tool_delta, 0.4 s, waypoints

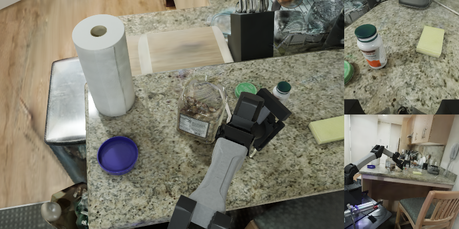R 262 778 453, 69 55 47, 56 1 -83, 38. Camera 817, 0 83 56, 100 -1 0

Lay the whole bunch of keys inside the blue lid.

R482502511498498499499
